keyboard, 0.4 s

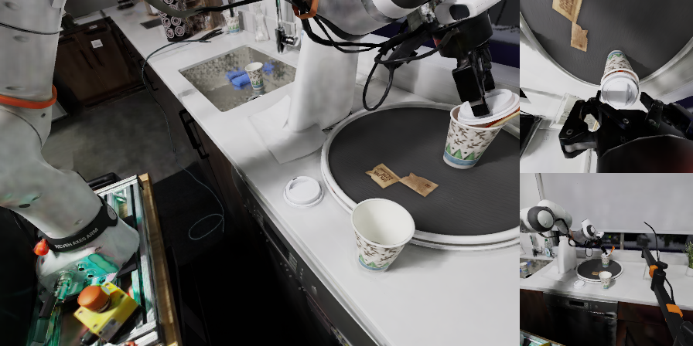R 367 315 448, 43 86 -29, 57 0 82, 88. Camera 476, -12 68 72, 99 17 0

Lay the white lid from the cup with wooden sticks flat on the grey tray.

> x3
